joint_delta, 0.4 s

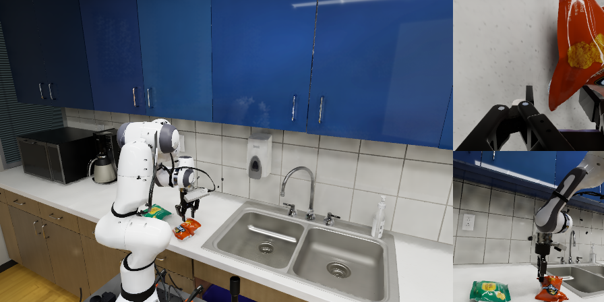R joints 16 15 1 -131 -1 145 -53, 512 147 57, 0 0 -100, -93 38 0, 54. Camera -575 -641 837, 85 44 -29, 46 -89 0

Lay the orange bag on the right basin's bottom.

R500494501496500498499499
